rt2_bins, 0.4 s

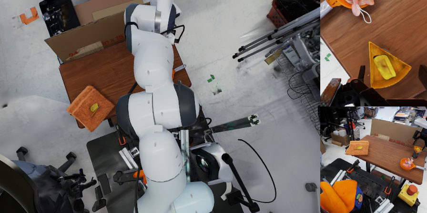R 658 -179 86, -13 8 -99, 50 86 1, 76. Camera 186 -17 1154, 16 -6 -99, -33 -94 0

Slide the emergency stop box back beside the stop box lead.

0 59 121 150 123 121 67 21
